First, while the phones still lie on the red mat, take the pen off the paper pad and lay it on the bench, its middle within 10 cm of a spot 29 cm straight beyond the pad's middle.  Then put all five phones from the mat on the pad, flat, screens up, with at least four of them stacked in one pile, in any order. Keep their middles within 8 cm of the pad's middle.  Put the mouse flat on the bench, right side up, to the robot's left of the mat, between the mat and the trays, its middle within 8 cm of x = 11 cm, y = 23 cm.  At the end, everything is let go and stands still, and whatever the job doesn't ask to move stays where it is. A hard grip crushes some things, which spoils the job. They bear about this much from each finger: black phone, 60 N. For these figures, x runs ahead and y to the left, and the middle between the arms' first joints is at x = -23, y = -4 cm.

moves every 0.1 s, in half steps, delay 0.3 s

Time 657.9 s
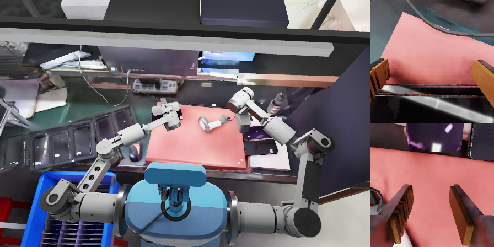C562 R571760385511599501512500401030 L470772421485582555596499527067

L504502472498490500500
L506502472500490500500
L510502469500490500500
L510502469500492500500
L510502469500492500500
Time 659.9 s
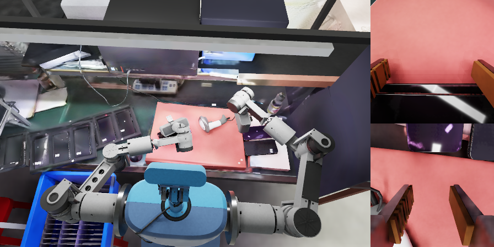C562 R571760385511599501512500401030 L479772394474582551589500545067

L517504475500508500500
L517504475498510500500
L516502473498512498500
L516502471498512498500
L514504473498510500500
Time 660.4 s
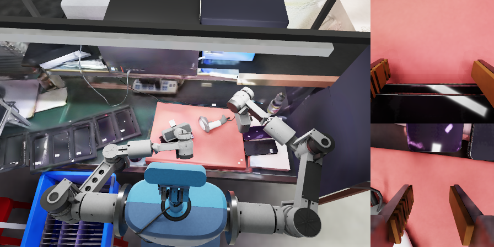C562 R571760385511599501512500401030 L483772388477582553592500540067

L516504473500512500500
L516504473500518500500
L516502473498518500500
L515502475498514500500
L509480485498508500500
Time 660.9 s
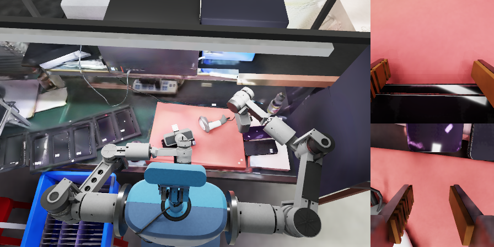C562 R571760385511599501512500401030 L487772381485582556596500527067

L504458496
L462442498
L422440497
L406440500
L408440497
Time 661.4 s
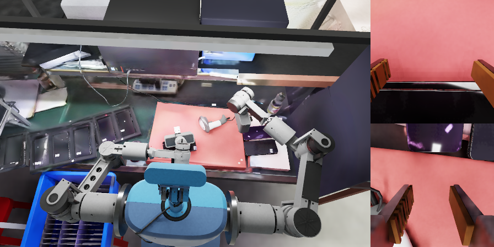C562 R571760385511599501512500401030 L488766376490583554598500519067

L408440497
L406440498
L408438497
L408438497
L408440497
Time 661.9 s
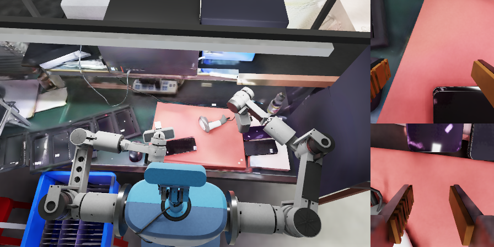C562 R571760385511599501512500401030 L463750375489583555598501519067

L408440497
L408438497
L408438497
L448466499
L486490499
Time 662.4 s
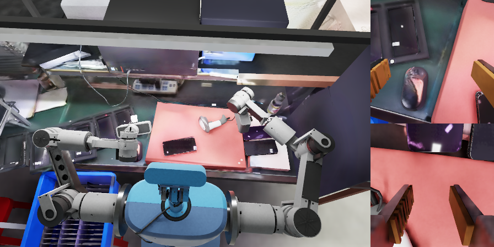C562 R571760385511599501512500401030 L438734374489583555598501519067

L500500500
hold
hold
R458490500504494506500
R367464490509480514500
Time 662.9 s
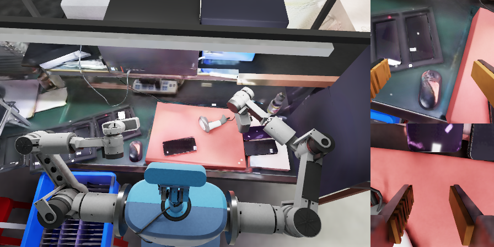C562 R571760385511599501512500401030 L431730374489583555598500520067

R306446471511468519500
R340458465507474516500
R431482480502488506500
R486496495
hold
hold
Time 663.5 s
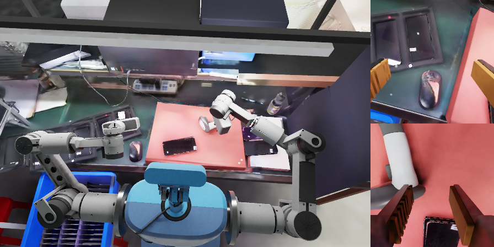C562 R538751380498600508529508405030 L431730374489583555598500520067

hold
R480508497500500504500
R425526490497500514500
R358544476492500527500
R307556455486502537500
R280556435482502541500
R277546423481504543500
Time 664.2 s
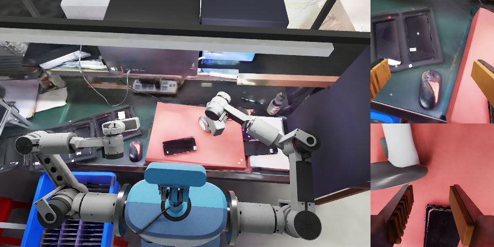C562 R523756378488599505527509404030 L431730374489583555598500520067

R299530418480508539500
R343516427484508531500
R405508452491504519500
R465504478496500506500
R494500494
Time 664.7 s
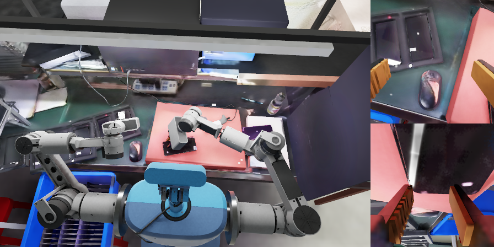C562 R471766360453588492520501402030 L431730374489583555598500520067

hold
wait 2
R500512500
R500524500
R498528500
R498528500
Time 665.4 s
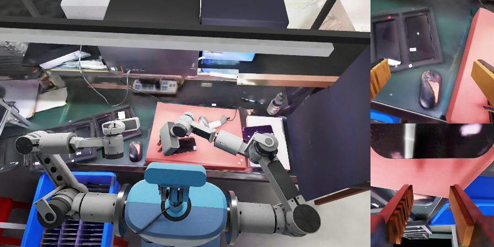C562 R466767357451587491519500402030 L431730374489583555598500520067

R500518498
R500510498
R510504503500502498500
R523502509500504496500
R529500510500506496500
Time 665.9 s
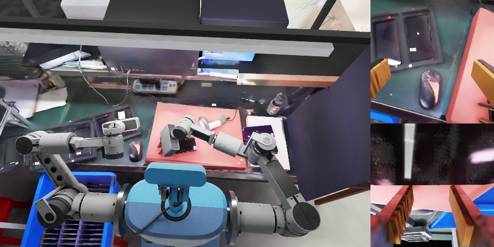C562 R466773358451587491519500402030 L431730374489583555598500520067

R527500510500506496500
R529502512502506496500
R529502510502506496500
R531500510502506494500
R529500508500506494500
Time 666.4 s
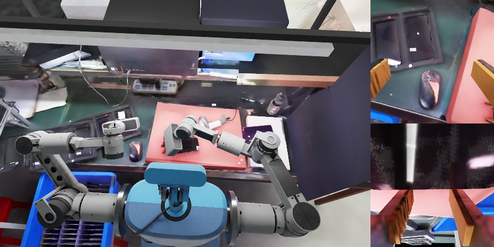C562 R472773359453588493515500401030 L431730374489583555598500520067

R529502510500506494500
R529502508502506496500
R529500508502506496500
R529500508500506494500
R529502508500506494500
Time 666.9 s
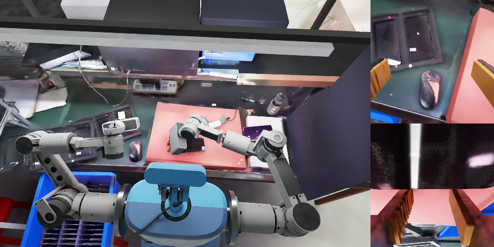C562 R479773361457590496510500400030 L431730374489583555598500520067

R528502506500506494500
R530500506500506494500
R528500506502504496500
R528500506502504496500
R530502506500504494500
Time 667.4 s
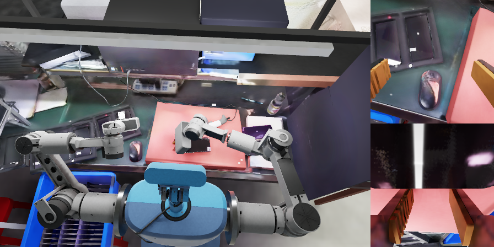C562 R487773363462592498505500400030 L431730374489583555598500520067

R530502506500504494500
R528500504500506494500
R530500504500504494500
R530502502500504496500
R530502504500504496500
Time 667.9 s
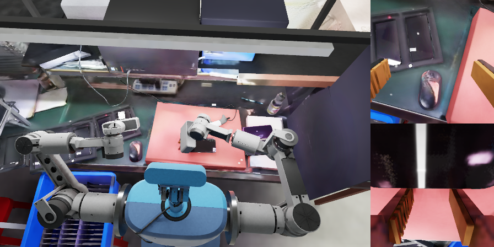C562 R494774364466594500501500400030 L431730374489583555598500520067

R528500504500504494500
R528500502500504494500
R528500502500502494500
R530500502500502494500
R528500502500504496500
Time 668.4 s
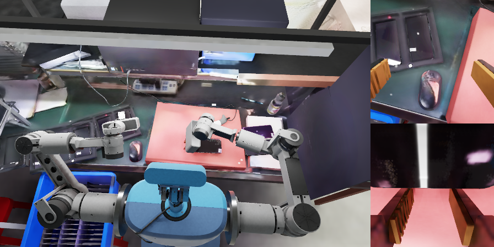C562 R501774365470595500498500400030 L431730374489583555598500520067

R528502502500504496500
R530502502500502494500
R530500500500502494500
R528500500500502494500
R528500500
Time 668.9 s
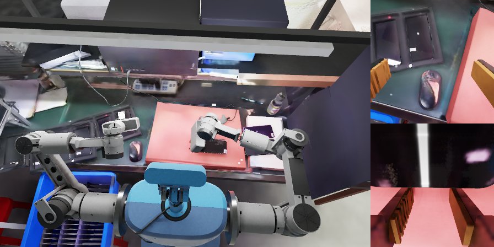C562 R509774365475597501495500400030 L431730374489583555598500520067

R530500500502500494500
R532502500500502494500
R528502500500502494500
R528500500
R528500498500500496500
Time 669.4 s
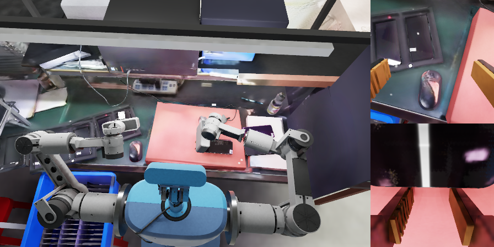C562 R517774365480598501494500400030 L431730374489583555598500520067

R530500500500500494500
R528500500500500494500
R528502498500500494500
R530502498500500494500
R530500498500498494500
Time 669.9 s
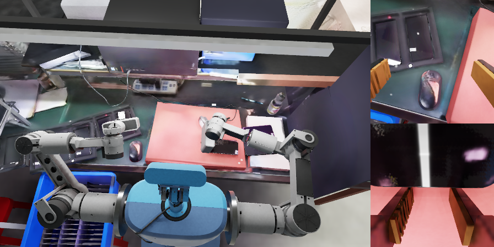C562 R524775365484599501494500400030 L431730374489583555598500520067

R528500498
R528500500500500496500
R530500500500500494500
R530500498500498494500
R528502498500498494500
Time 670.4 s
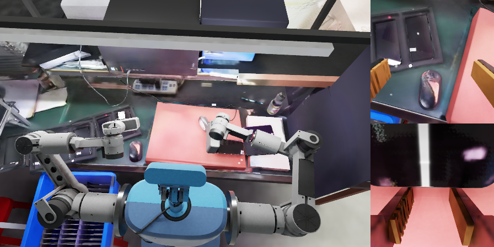C562 R531775364489599500495500400030 L431730374489583555598500520067

R528502498
R530500498500500494500
R530500498500500494500
R528500498500498496500
R530500498500498494500
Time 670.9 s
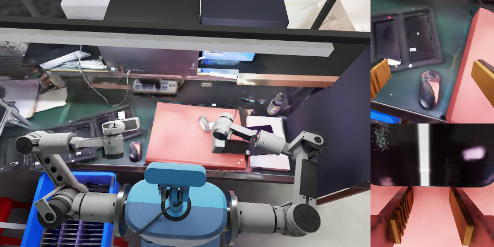C562 R539775364494600500496500400030 L431730374489583555598500520067

R530500498502498494500
R528502498502498496500
R528502498500498496500
R528500498500498496500
R530500498500498496500
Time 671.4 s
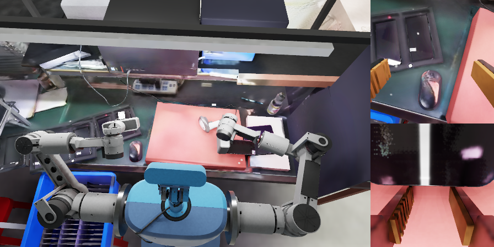C562 R546775364498600501497500400030 L431730374489583555598500520067

R530500500500498496500
R528500500500498496500
R528500498500498496500
R530500498500498496500
R530500498500498496500
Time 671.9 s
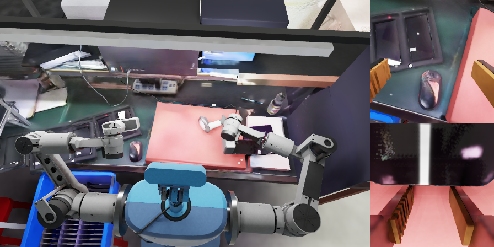C562 R554775363502600500500500400030 L431730374489583555598500520067

R528500498500498496500
R528500500500498496500
R528500500500498496500
R530500500502498496500
R530500500502498496500
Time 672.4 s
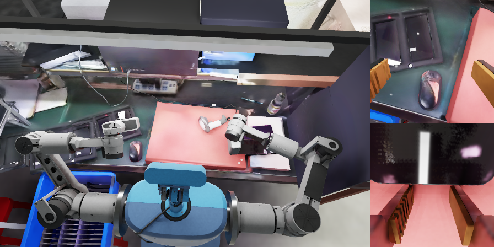C562 R561775363506600500502500400030 L431730374489583555598500520067

R528500500500498496500
R528500498
R530502498500498498500
R530500500
R528500500500498498500
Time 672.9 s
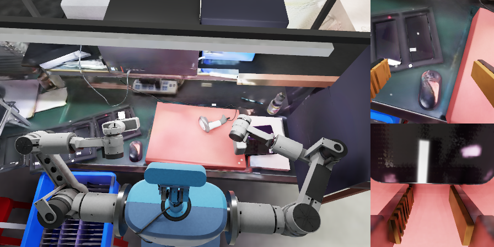C562 R569775363509600501504500400030 L431730374489583555598500520067

R528500500
R530500502500498500500
R528500502
R504470502
R482438501
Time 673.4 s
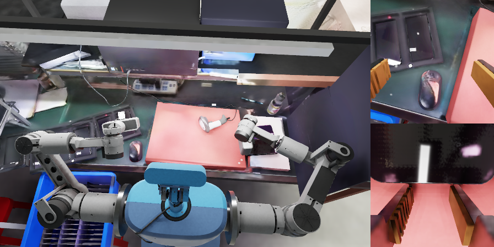C562 R576775363510600501506500400030 L431730374489583555598500520067

R466428502
R458430502
R474460502
R494488502
hold
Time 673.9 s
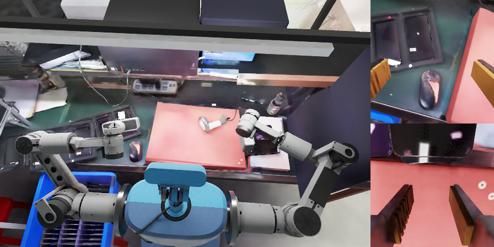C562 R572762363510599500506500400030 L431730374489583555598500520067

hold
hold
R463470490500498500539
R427440482500498500539
R413428479500498500515
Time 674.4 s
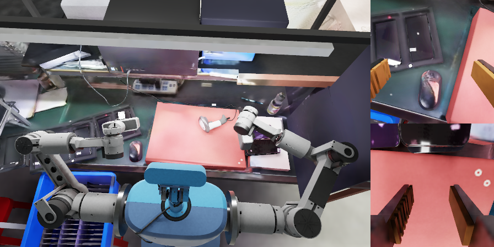C562 R571760363510599501506500400030 L431730374489583555598500520067

R415428479
R415430481
R415430481
R413430479
R413428479502498500500
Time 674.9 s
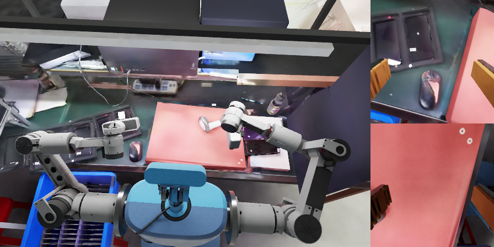C562 R550743358510600500507500400068 L431730374489583555598500520067

R449458487
R486490495
hold
hold
hold
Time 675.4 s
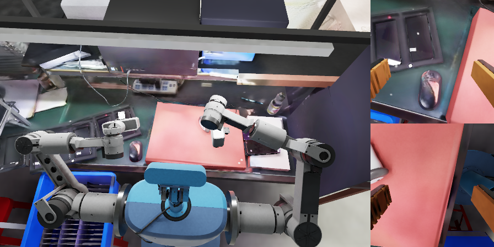C562 R535730354510600501508501400068 L431730374489583555598500520067

hold
hold
hold
hold
hold
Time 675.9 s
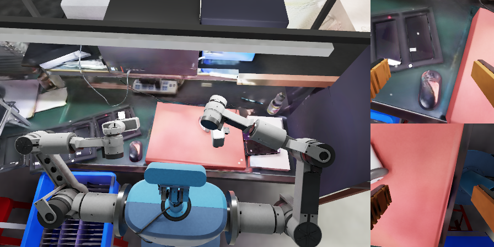C562 R535730354510600501508501400068 L431730374489583555598500520067

hold
hold
hold
hold
hold
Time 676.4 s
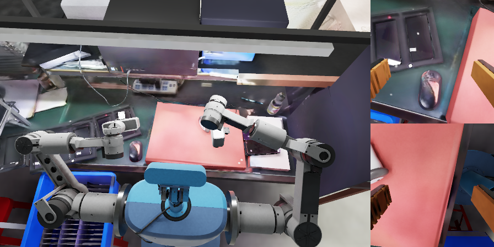C562 R535730354510600501508501400068 L431730374489583555598500520067

done
